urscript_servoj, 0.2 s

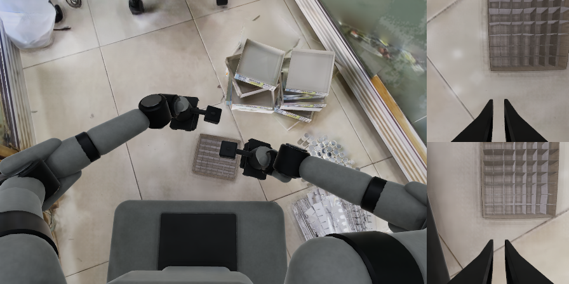R joints -36 64 -72 -123 14 40 -25, 306 -123 147, 6 33 -94, 98 -18 0, 11. L joints -35 30 -59 -97 -21 36 -64, 428 33 142, -5 -24 -97, -98 18 0, 11. Camera 123 -39 944, 30 1 -95, 2 -100 0
servoj([-0.6332, 1.1238, -1.2651, -2.1478, 0.2525, 0.6937, -0.4407]) # right
rq_move(223) # right
servoj([-0.6125, 0.5298, -1.0324, -1.6999, -0.3631, 0.6203, -1.1232]) # left
rq_move(224) # left

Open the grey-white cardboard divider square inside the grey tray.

servoj([-0.6353, 1.1214, -1.2686, -2.1430, 0.2585, 0.7035, -0.4582]) # right
rq_move(221) # right
servoj([-0.6115, 0.5279, -1.0352, -1.6960, -0.3616, 0.6249, -1.1274]) # left
rq_move(221) # left
